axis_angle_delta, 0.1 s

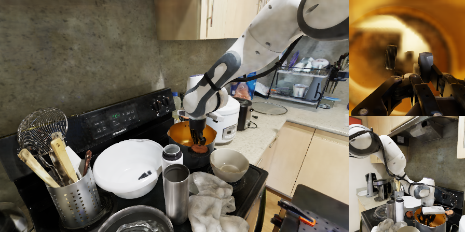R 590 -115 57, -1 -2 -100, -86 51 0, 15. Camera 205 443 542, 62 -66 -42, -73 -68 -2

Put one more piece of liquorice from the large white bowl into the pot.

position: 0.9 0.0 -1.6; rotation: 0.70 -0.28 0.66 1.5; gripper: 0.0
